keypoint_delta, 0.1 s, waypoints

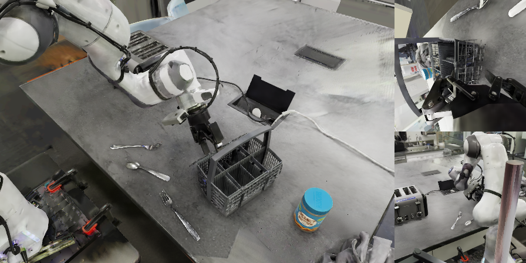R 54 686 566, 38 74 -55, -43 67 60, 88. Camera 765, 0 72 70, 100 0 0

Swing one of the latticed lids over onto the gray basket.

R493507511506466491519487473
